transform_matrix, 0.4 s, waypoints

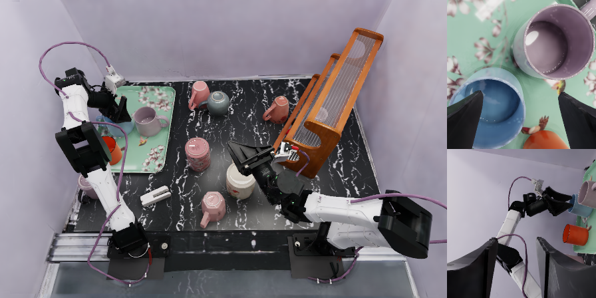R 222 -7 279, 87 46 17, 20 -1 -98, 45. L 477 415 118, 43 -55 -71, -70 -71 13, 84. Camera -179 20 953, 50 1 -86, 0 -100 -1
right matrix: 0.451 0.200 0.870 0.222 -0.887 -0.008 0.462 -0.007 0.099 -0.980 0.174 0.279; gripper: 0.045
left matrix: 0.575 -0.695 0.430 0.477 -0.440 -0.707 -0.554 0.415 0.689 0.129 -0.713 0.118; gripper: 0.084

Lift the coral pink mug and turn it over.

right matrix: 0.451 0.194 0.871 0.223 -0.887 -0.011 0.461 -0.007 0.099 -0.981 0.167 0.279
left matrix: 0.412 -0.759 0.503 0.520 -0.368 -0.644 -0.671 0.342 0.834 0.091 -0.545 0.149; gripper: 0.088
